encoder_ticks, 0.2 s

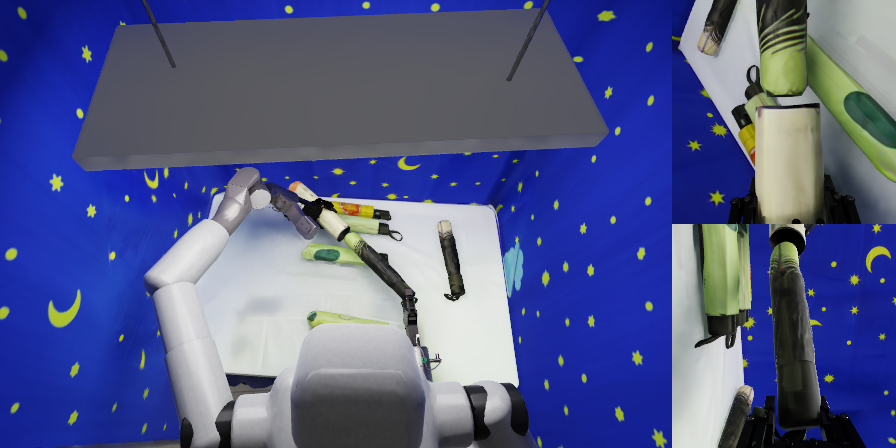R joints -50 27 -24 -122 -80 34 -27, 298 -185 129, 100 -1 2, -2 -1 100, 38. L joints -88 22 111 -50 -21 -43 -43, 554 23 131, 3 -67 -74, -51 63 -59, 56. Camera -12 22 1142, 47 -2 -88, -6 -100 -1
1480,2356,1779,661,1134,2435,1738,38,1051,2303,3305,1482,1809,1562,1554,56

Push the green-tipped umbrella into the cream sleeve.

1482,2355,1776,655,1131,2432,1744,25,1047,2319,3305,1451,1814,1591,1565,41
